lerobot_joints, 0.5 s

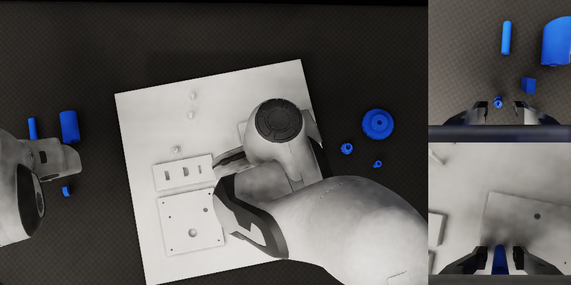R joints 23 28 -1 -131 1 160 44, 484 -59 36, 0 0 -100, 37 -93 0, 34. L joints 14 23 2 -143 -1 165 47, 442 376 36, -1 0 -100, 26 -97 -1, 35. Camera 276 35 1121, 21 0 -98, 0 -100 0
{"right_j1.pos": 22.9, "right_j2.pos": 28.4, "right_j3.pos": -1.1, "right_j4.pos": -131.4, "right_j5.pos": 1.2, "right_j6.pos": 159.6, "right_j7.pos": 43.9, "right_grip.pos": 43, "left_j1.pos": 13.5, "left_j2.pos": 23.0, "left_j3.pos": 2.1, "left_j4.pos": -142.8, "left_j5.pos": -1.3, "left_j6.pos": 165.1, "left_j7.pos": 46.7, "left_grip.pos": 45}

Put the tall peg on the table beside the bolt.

{"right_j1.pos": 22.6, "right_j2.pos": 28.5, "right_j3.pos": -0.8, "right_j4.pos": -131.4, "right_j5.pos": 1.2, "right_j6.pos": 159.6, "right_j7.pos": 43.9, "right_grip.pos": 47, "left_j1.pos": 14.0, "left_j2.pos": 22.4, "left_j3.pos": 1.9, "left_j4.pos": -143.7, "left_j5.pos": -3.5, "left_j6.pos": 165.9, "left_j7.pos": 47.6, "left_grip.pos": 46}
